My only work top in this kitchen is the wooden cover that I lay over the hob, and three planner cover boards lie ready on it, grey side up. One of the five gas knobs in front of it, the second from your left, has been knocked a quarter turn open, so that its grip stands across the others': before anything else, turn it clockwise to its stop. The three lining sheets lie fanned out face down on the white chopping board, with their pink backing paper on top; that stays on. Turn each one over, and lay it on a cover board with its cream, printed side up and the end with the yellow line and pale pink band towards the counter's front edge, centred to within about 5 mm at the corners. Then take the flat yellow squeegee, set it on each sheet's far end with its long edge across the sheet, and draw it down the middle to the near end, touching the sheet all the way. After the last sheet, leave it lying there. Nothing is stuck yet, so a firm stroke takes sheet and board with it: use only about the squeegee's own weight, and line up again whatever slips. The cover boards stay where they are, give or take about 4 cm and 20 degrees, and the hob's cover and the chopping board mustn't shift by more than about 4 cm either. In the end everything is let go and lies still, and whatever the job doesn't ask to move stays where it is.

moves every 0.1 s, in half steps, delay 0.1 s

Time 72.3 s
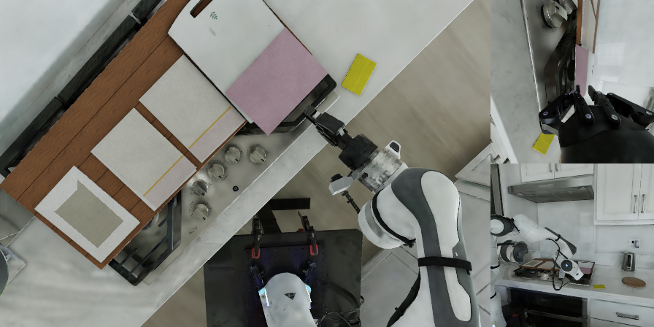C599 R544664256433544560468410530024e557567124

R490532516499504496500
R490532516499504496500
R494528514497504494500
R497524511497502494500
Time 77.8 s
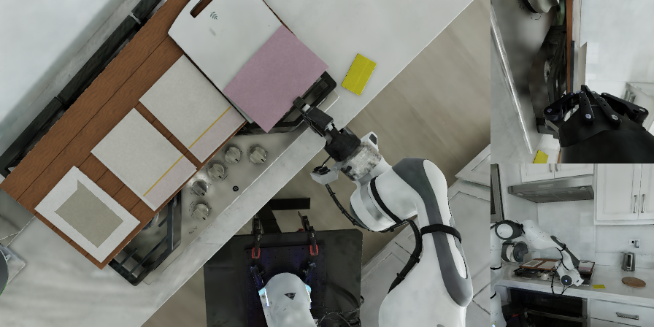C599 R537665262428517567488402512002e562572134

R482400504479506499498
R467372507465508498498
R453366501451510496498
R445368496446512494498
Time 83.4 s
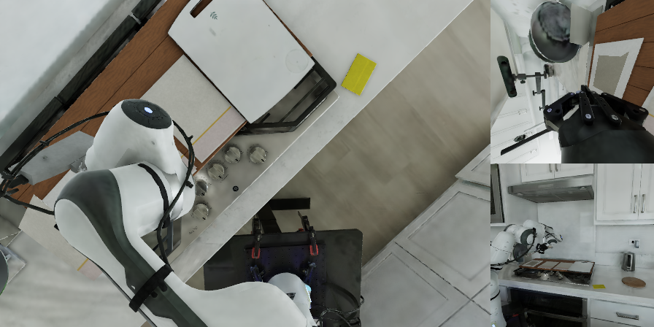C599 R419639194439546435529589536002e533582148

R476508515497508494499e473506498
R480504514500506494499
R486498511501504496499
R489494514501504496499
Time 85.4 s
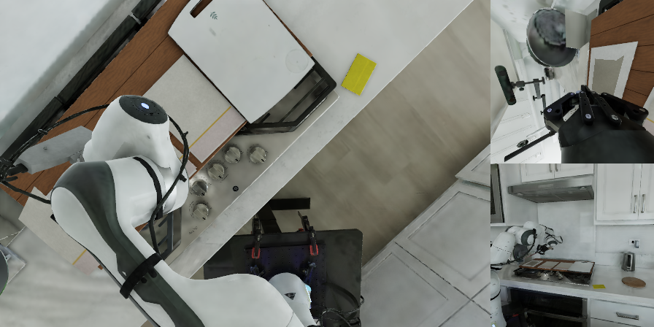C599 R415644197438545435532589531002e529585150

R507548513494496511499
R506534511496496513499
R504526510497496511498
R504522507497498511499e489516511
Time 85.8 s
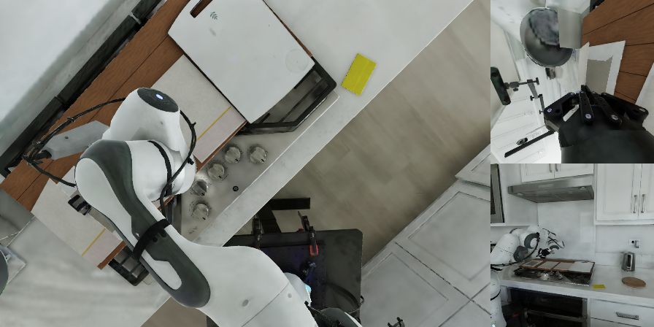C599 R416653199438541433530591527002e529589155

R504516507497498511499e489512508
R506510503499496510499
R504508496499494507499
R504506493499494507499
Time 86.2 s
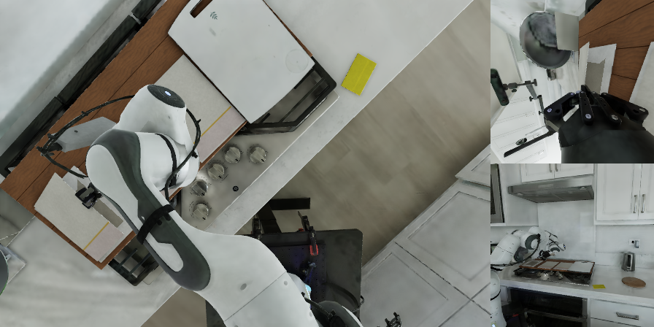C599 R417657201436538434529592526002e528591157

R504508493499494507499
R506508494500494508499
R506504494501494507499
R506502494500494506498
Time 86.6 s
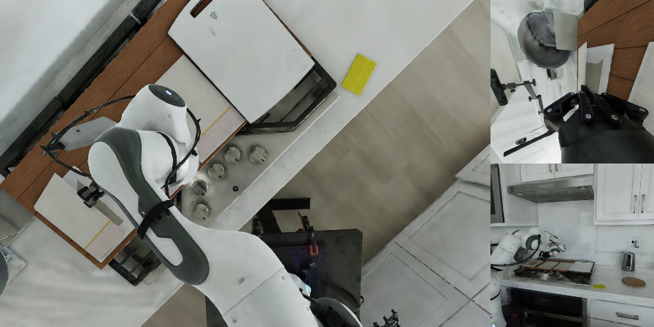C599 R416659201436537433528593525002e527592157

R507500493500494506498
R507500493501496504498
R507500493501496504498
R507500493501496504498
R507500493501496504498
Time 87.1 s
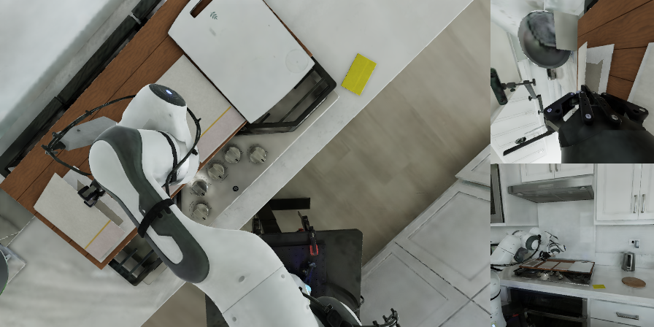C599 R416660201436537433527593525002e527593158

R504498493
R503498494
R501498496
R501498496
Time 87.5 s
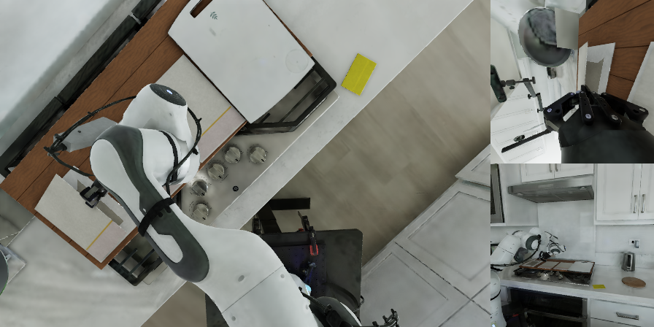C599 R417660201437537432525593527002e527593158

R501498499
hold
R501498499500500500540
R501498499500500500540
R501498499500500500540
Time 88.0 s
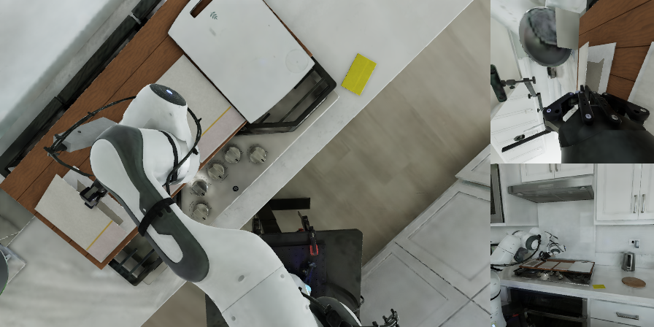C599 R417660201437536432525593526010e527593158

R501498499500500500540
R501498499500500500540
R501498499500500500535
R501498499500500500527
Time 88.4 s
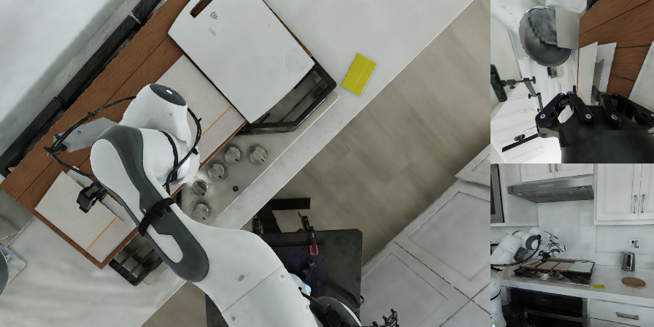C599 R417660200437536432525593526044e527593158

R501498499500500500518
R501500499500500500510
hold
hold
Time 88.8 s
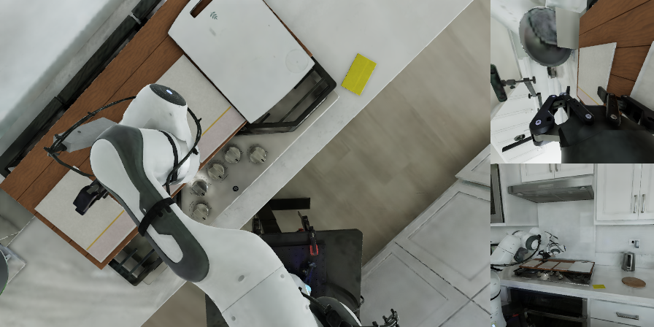C599 R417660200437536432525593526067e527593158

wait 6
R511480511
R521460524
R527446530501498501500
R527440533506498503500
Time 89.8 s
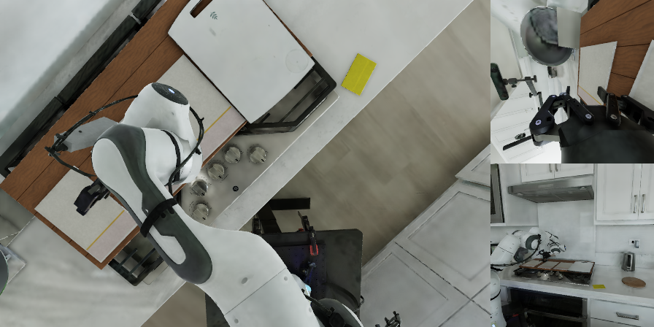C599 R419657201437536431524593527067e528592157

R530454538516490510500
R532472541525482514500
R538494544534476520500
R541508547538474521500
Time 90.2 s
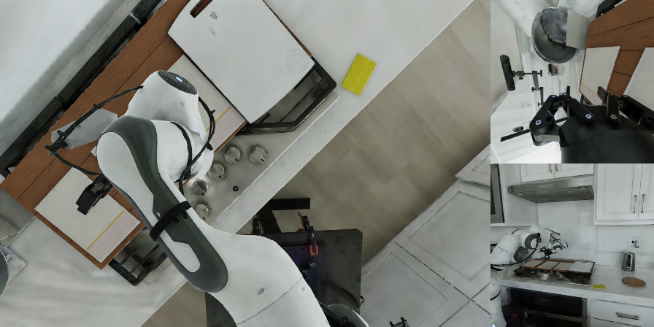C599 R424649205437537432517592535067e531590157

R539516548537474523506
R538520550537474523506
R538522552537472523506
R539524554540472523500
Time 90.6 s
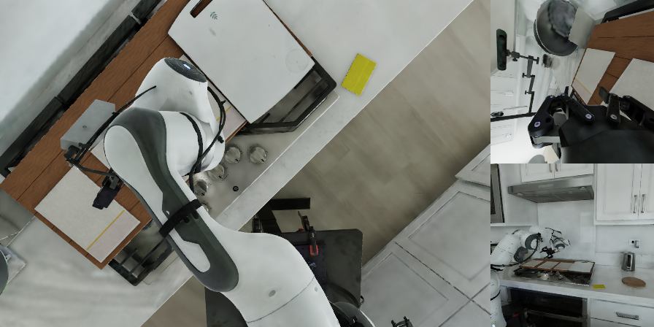C599 R431649210440542432500585553073e532591158

R538524555540472523500
R538524555541470524500
R539524554538470524500
R539524554538472524500
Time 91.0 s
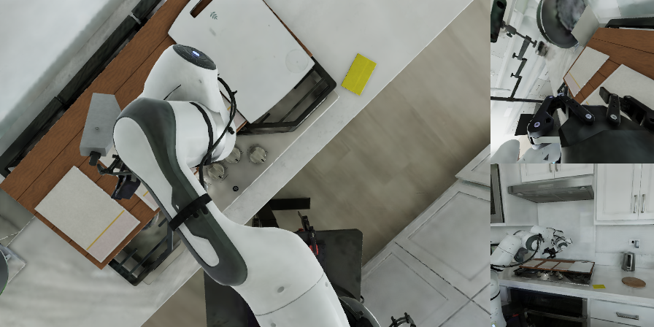C599 R437651216443548434481571568075e534592159

R537526554537474523506
R538528552537474523506
R535530550535474521505
R532530550534476520500
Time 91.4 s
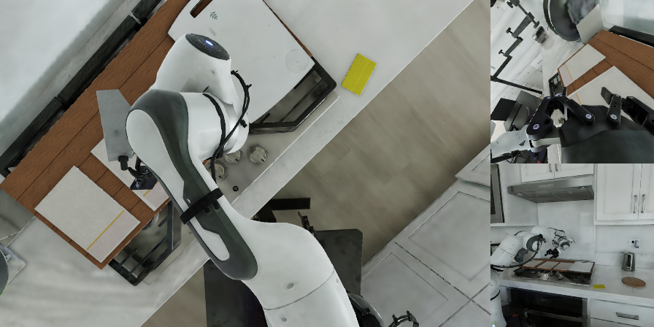C599 R444653221445553436464554576081e535593160

R530532550534476520500
R528534551532478518500
R527536552534478520500
R525538554534480520500
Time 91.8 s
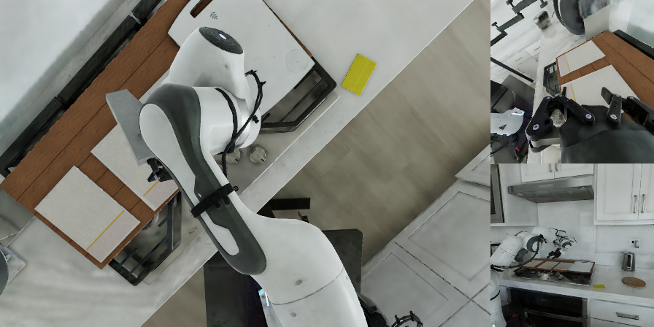C599 R450656225446557438449536578082e537594161

R522540554534482520500
R521540550530484518500
R517538545527486516500
R510532535520490509500
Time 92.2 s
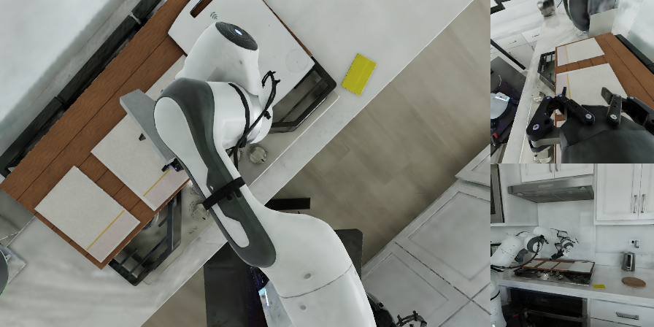C599 R455659230446560441438519576082e539595162

R506528531517492506506
R503526528517494506506
R504526530517494506500
R507528530516494507500
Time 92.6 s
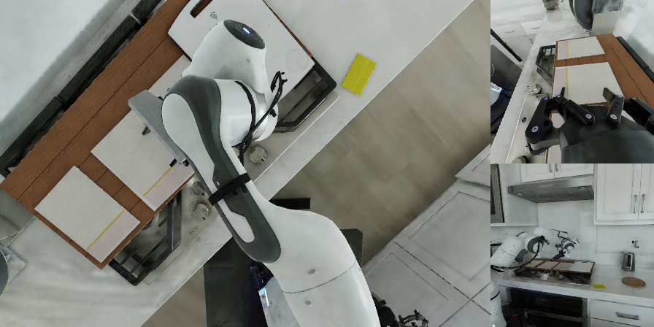C599 R457661232445561443434509574088e540595163

R508530528514494506500
R508530528514494506500
R504526524511496503500
R500524520508498500500
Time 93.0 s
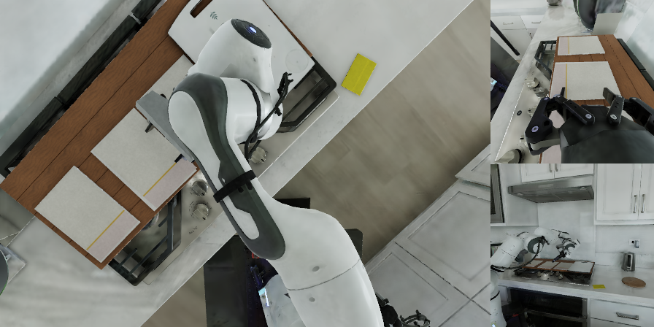C599 R459663234444562444431502572088e541595163

R496520518507500499500
R494520517506502497500
R494520517506502497500
R497520517504502496500
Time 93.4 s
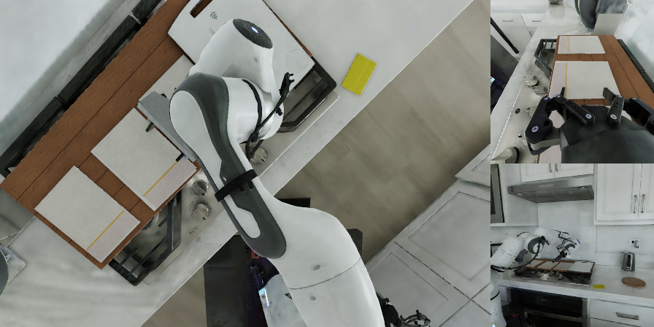C599 R459663234444562445430500571088e541596163

R497516514
R497510511
R497504508
R499498507
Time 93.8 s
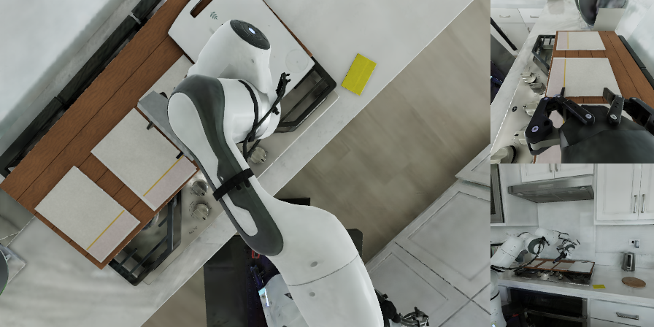C599 R459666236445564446430500571088e541596164

R499494504
R499494504
R497496503
hold
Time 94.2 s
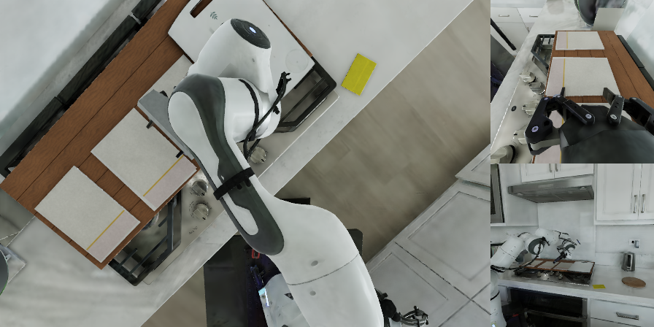C599 R458665236445564447430500572088e541597164

hold
hold
hold
hold
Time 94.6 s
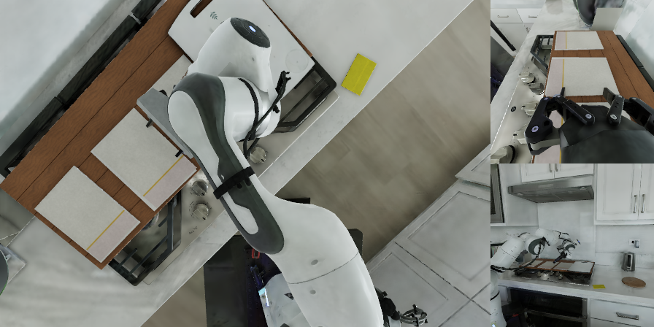C599 R458665237445564447431500572088e541597164

hold
R501498496
R500510497
R499522499
R500528500
R499530501
R499528504
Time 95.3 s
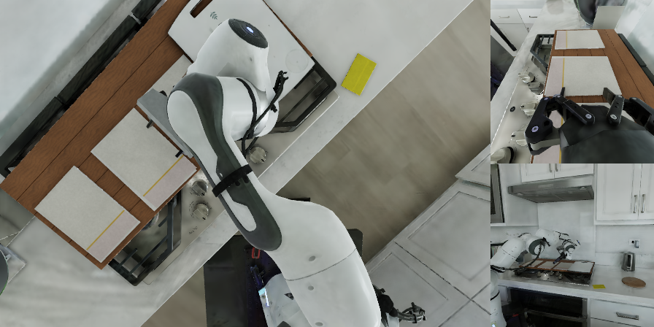C599 R458668236445564446431501572088e541598165

R499526507503500503500
R497524508
R497526508506500503500
R497522508506500503500
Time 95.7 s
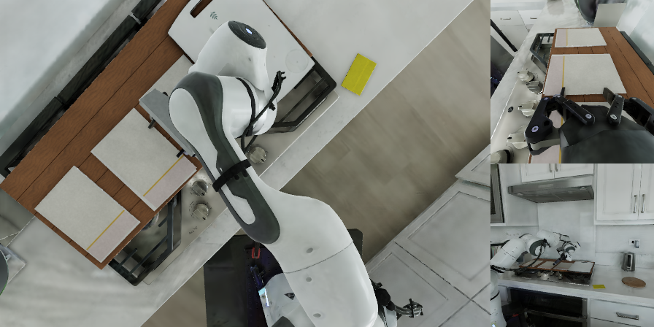C599 R458671236445563445431503572088e541599166

R499518507506500503500
R500512508508498503500
R500510508508498503500
R500508508508498503500
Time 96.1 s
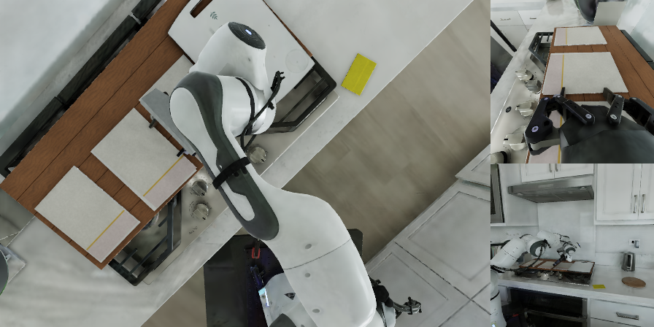C599 R458672236445563445431503572088e541600166

R499508507507500501500
R500506506
R501506501
R503504497
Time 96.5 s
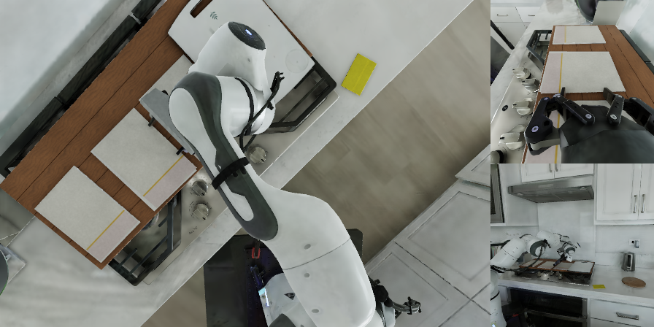C599 R457673237445564446431500572088e541600166

R503504497
R503502494
R503500494
R501498496
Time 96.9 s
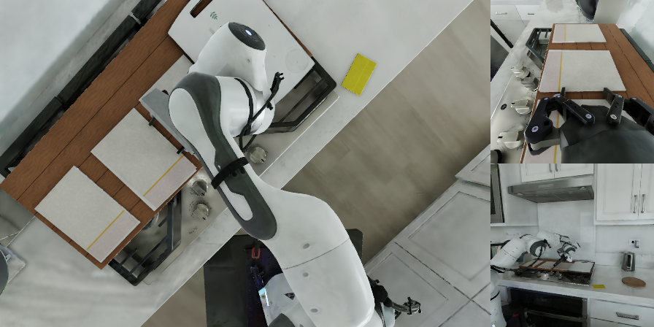C599 R457674237445564447430500572088e541600166

R501496496
R501494496
R503494497
R501496499
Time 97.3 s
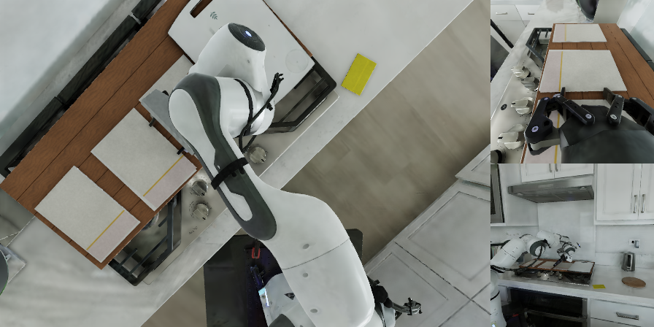C599 R458674237445564447430500572088e541600166

hold
hold
hold
hold
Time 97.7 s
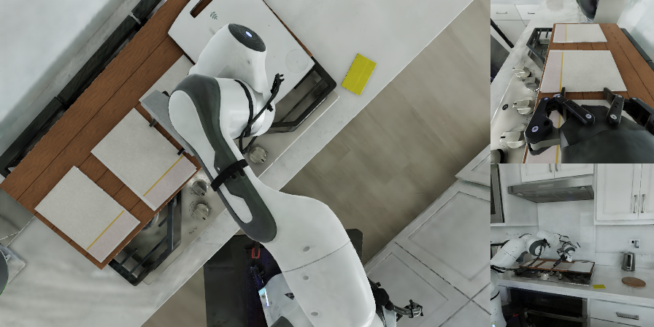C599 R458673237445565447430500572088e541599165

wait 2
R499502501
R499504501
R497504500
R496504499
R493502496
R490500493
R489500491
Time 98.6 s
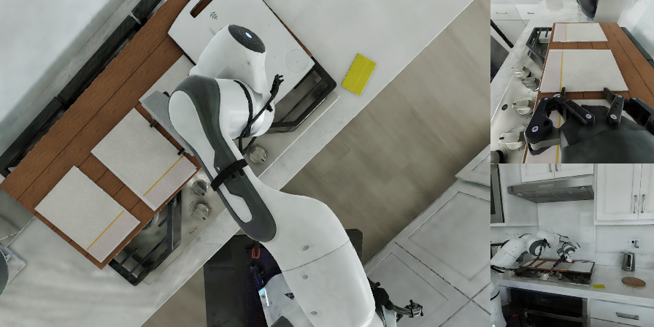C599 R458674237445564447431501572088e541599165

R487498490
R486496489
R484496487
R487496490
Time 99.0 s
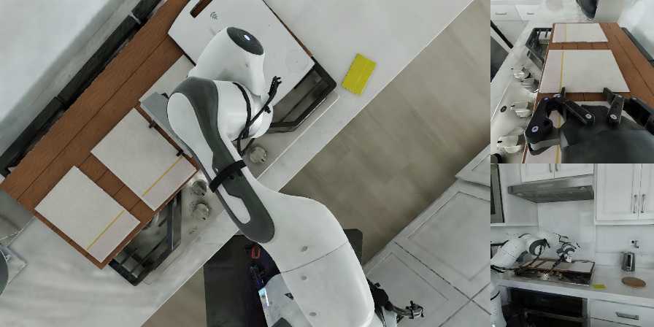C599 R457674236445564447431501572088e541599165

R489498491
R492498494
R493498496
R493498496
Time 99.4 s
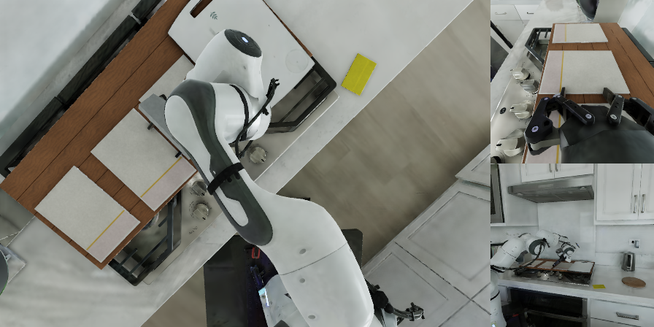C599 R456674235445565447431501572088e540598165

R493498496
R493498496
R494498497
hold
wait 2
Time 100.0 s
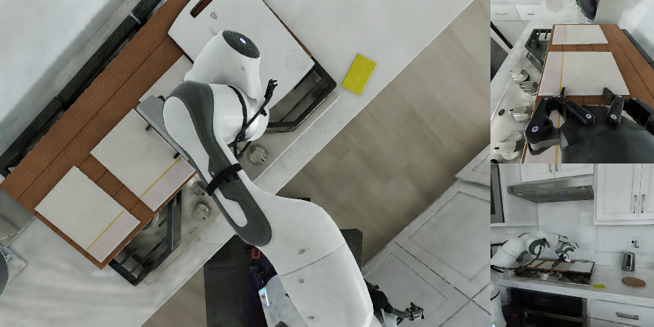C599 R455674234445564447431500572088e540598164

hold
R506482506503498500500
R510464510
R524436516509496494500
R537412523513492490500
R564422527516490487500
R586442530516490484500
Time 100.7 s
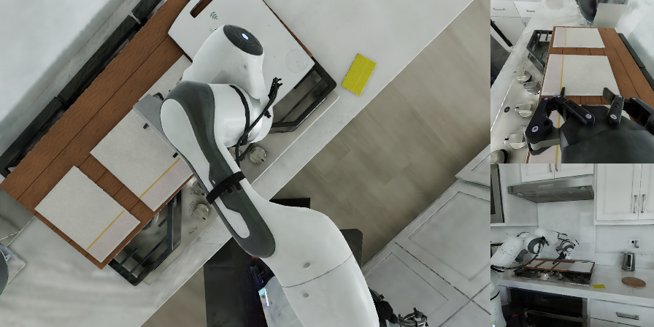C599 R457666237446567449430497571088e541595163

R602466531514490483500
R609486533511490483500
R609496533511488483500
R609500533513488484500
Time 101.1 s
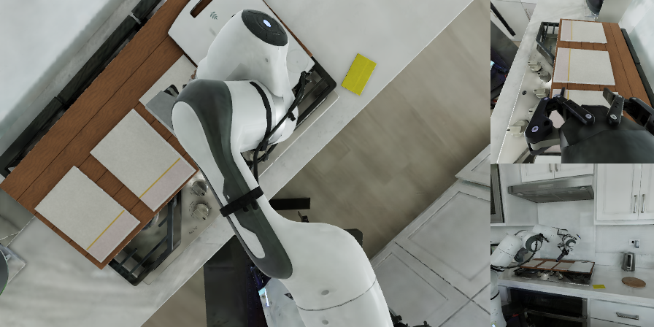C599 R467660240451574454428495569088e543592160

R579500523507490487500
R581498521507490487495
R586496524509490486495
R599496529513490484500
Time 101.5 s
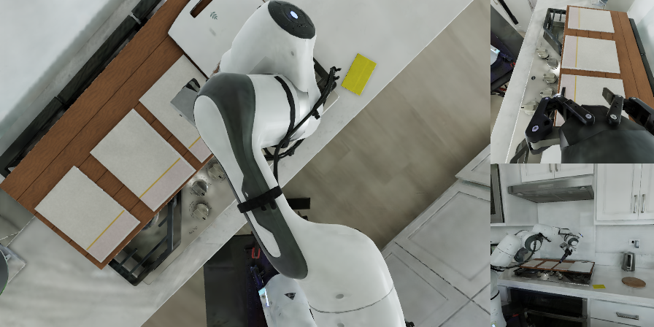C599 R481661245456579457425494566084e545591160

R578494521509492486500
R582492520509492486500
R588494523509490486500
R599494526510488484500
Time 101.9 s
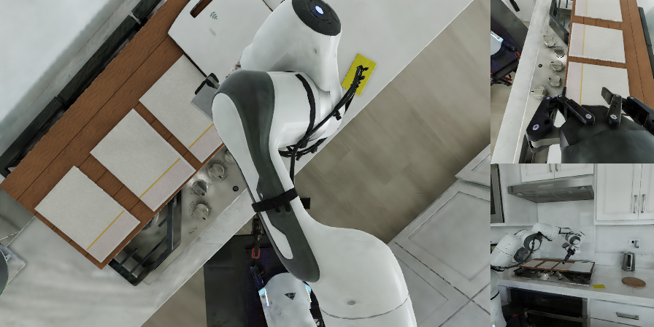C599 R492660249461584461423494564082e547590159

R579494520507492487500
R581494521507492487500
R588494523509490486500
R599494529510490484500
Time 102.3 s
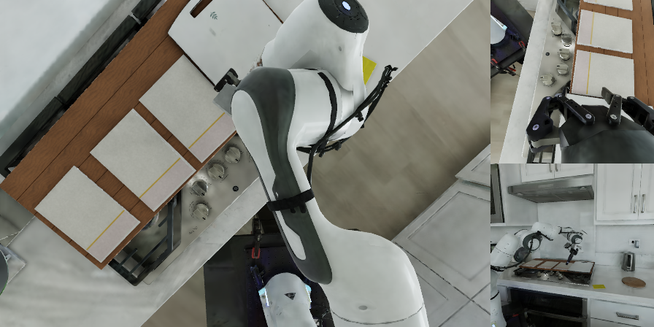C599 R503660252466587465421494561082e549589158

R578494521507492487500
R581494524509492489500
R586496527510492487500
R599496531513492484500
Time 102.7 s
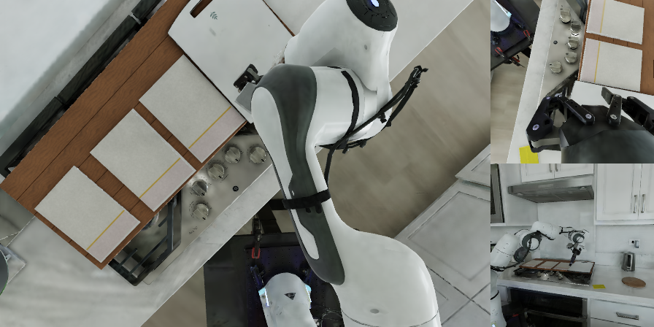C599 R514660255470590469419494558082e551589158

R578496527510494487500
R578496530511494486495
R583496533511492486495
R595496539514492483500
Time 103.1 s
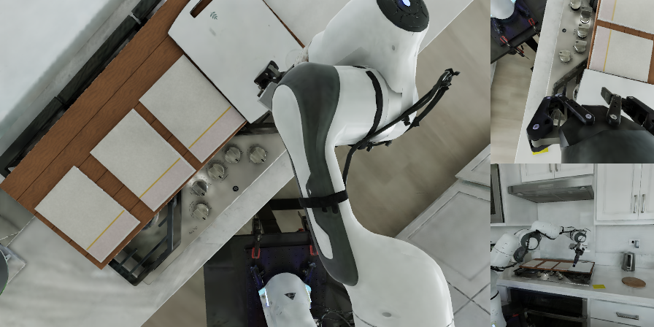C599 R525660258475593473417494556079e553588157

R576496531510494487500
R579496531511494489500
R585496534513492487500
R597496539516492484500
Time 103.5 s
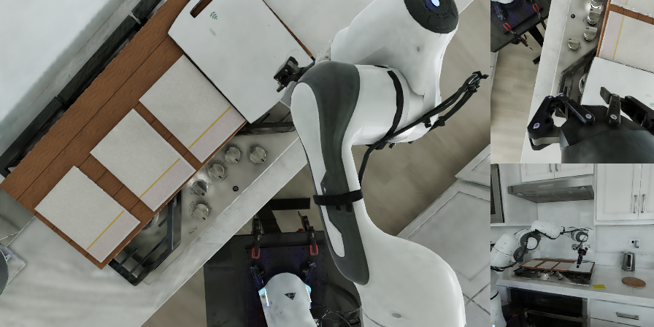C599 R536660262480595478416495553077e555588157

R575496530510494487500
R578496530510494487500
R583496533511492486500
R596496537514492483500
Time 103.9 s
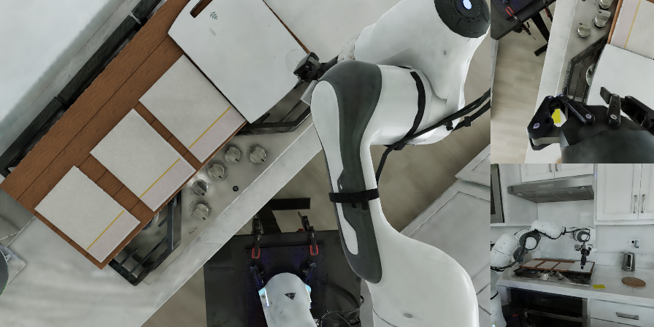C599 R547659266484597483414495551077e557588156

R576496529510494487500
R578498530510494487500
R583502533511492486500
R596506537513492484500
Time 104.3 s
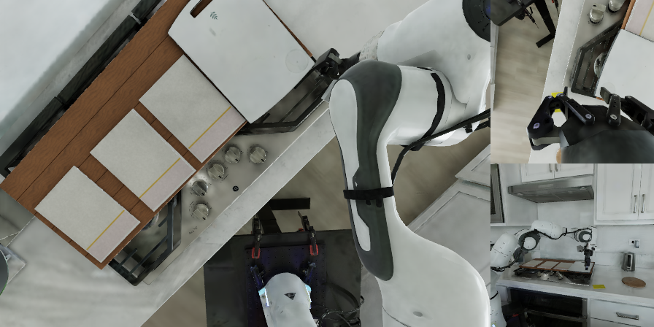C599 R557659269489599489413496548077e559588156

R582506531510494487500
R582520531509494489495
R579534534507494487495
R576542534507494487500
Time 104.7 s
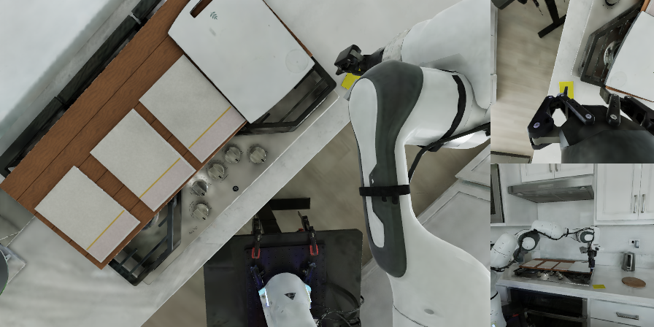C599 R569659273494600495411497546074e561588156

R565548531504494490500
R552548527503496492500
R544544524503496492500
R538536521501496493500
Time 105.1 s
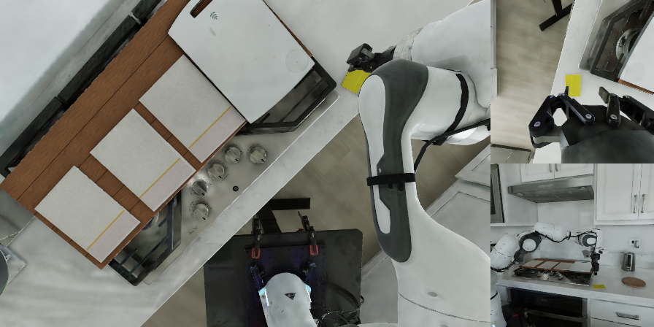C599 R577665276496600498411497545072e563590157

R532530518501496493500
R530526516501496493500
R528524514501498493500
R527524513500498492500
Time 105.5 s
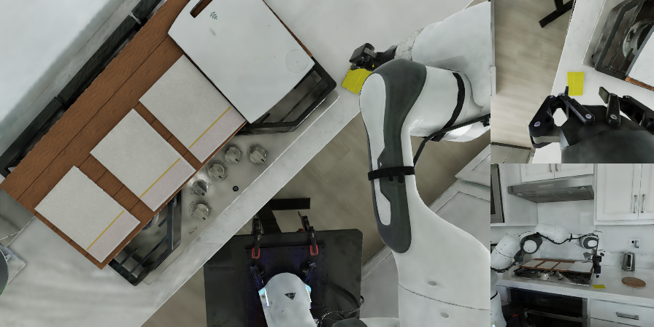C599 R580669278497600499410497544072e564592159

R527524513499498493500
R527524513500498494500
R524520513500498494500
R520514511500498494500
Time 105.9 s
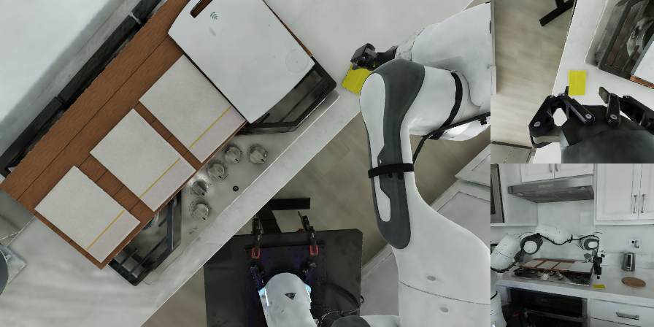C599 R581671278497600500410498544072e565593159

R516512510500498494500
R514510509500498494500
R514510509499498493500
R514510509499498493500
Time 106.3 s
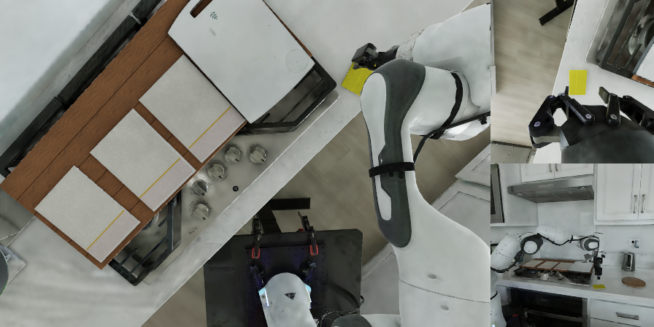C599 R582671278498600500410498544072e565593159

R511508509
R507506510
R503500508
R500498508
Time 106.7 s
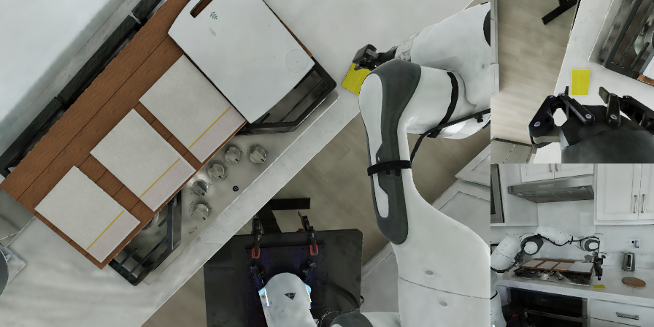C599 R584673278500600499410500543072e565594160

R499496507
R500496503
hold
hold
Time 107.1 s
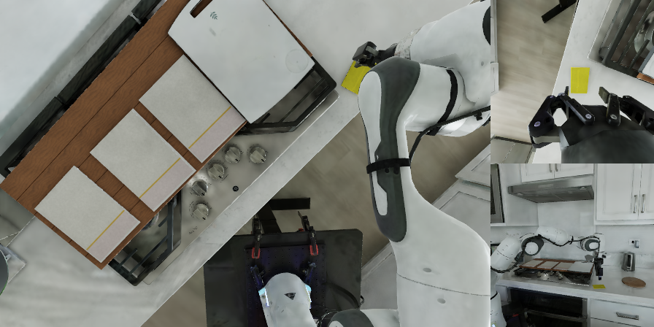C599 R584672280501600500410500543072e565595160

R500500494
R500500494
R499500496
R499500496
R499500496
hold
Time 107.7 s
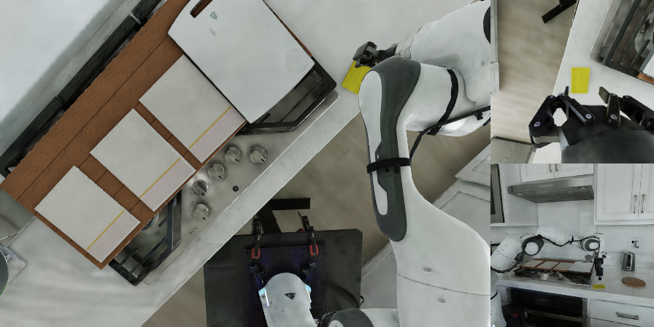C599 R584672280501600500410501543072e565595161

hold
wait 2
R501528504
R503550506
R503566508
